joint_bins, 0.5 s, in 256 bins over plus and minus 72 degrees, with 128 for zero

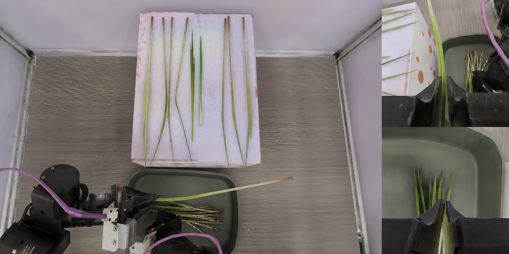R joints 67 96 50 5 7 -34, 197 76 71, 39 66 -64, 88 -5 48, 5. L joints -20 77 75 -41 62 52, 256 66 292, 2 -95 -32, -98 5 -20, 6. Camera 298 -5 851, 21 -2 -98, -1 -100 2

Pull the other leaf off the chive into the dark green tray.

128 128 128 128 128 128 5 128 128 128 128 128 127 7
